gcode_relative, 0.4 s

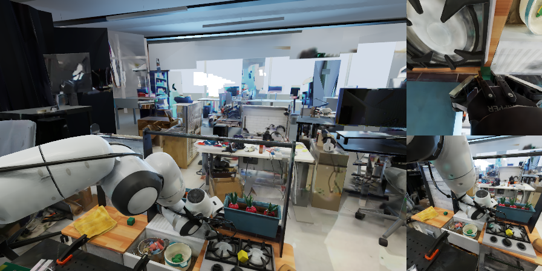R 753 -212 134, 53 -2 -85, -6 100 -6, 30. Camera -38 -477 840, 90 36 -26, 37 -93 0

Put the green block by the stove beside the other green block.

G91 G1 X-29.3 Y6.4 Z54.5 A0.6 B0.4 C7.5 S0.5
